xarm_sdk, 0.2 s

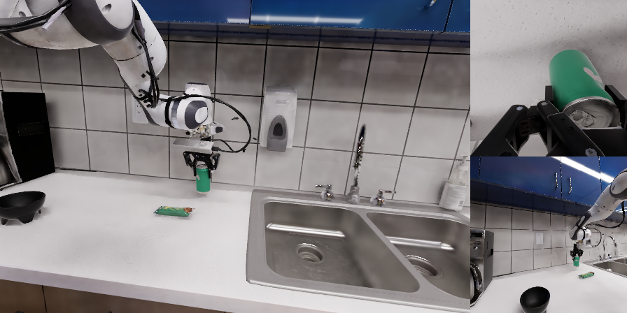R 756 -131 93, 23 -2 -97, 10 100 0, 57. Camera -77 -346 382, 97 11 -24, 13 -99 6
arm.set_servo_cartesian([756.1, -130.7, 93.1, -179.9, 13.4, 174.4])
arm.set_gripper_position(555)

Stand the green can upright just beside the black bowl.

arm.set_servo_cartesian([746.5, -128.8, 123.1, -180.2, 12.4, 174.5])
arm.set_gripper_position(166)
